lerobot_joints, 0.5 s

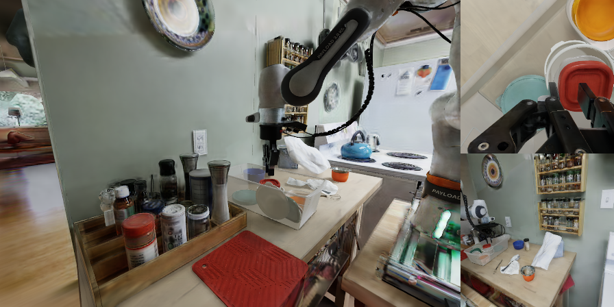R joints 23 4 6 -138 -2 141 -23, 428 239 128, -1 0 -100, -79 61 1, 28. Camera 32 756 326, 75 -63 -20, -64 -76 -1
{"j1.pos": 23.4, "j2.pos": 3.7, "j3.pos": 5.9, "j4.pos": -138.0, "j5.pos": -1.5, "j6.pos": 140.7, "j7.pos": -23.1, "grip.pos": 32}

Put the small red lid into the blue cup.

{"j1.pos": 23.4, "j2.pos": 7.1, "j3.pos": 5.9, "j4.pos": -138.0, "j5.pos": -2.0, "j6.pos": 144.8, "j7.pos": -22.4, "grip.pos": 31}
